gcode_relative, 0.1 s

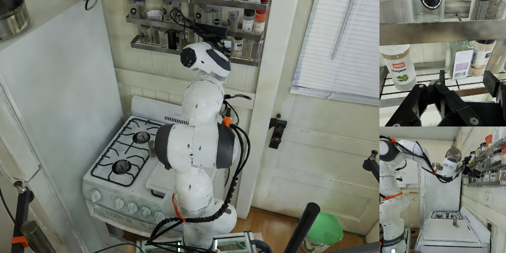R 638 -165 579, 80 -50 -34, -52 -85 2, 60. Camera -558 76 1236, 73 -6 -68, -8 -100 0

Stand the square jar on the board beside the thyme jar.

G91 G1 X3.8 Y-2.5 Z-1.2 A0.0 B0.0 C0.0 S59.7
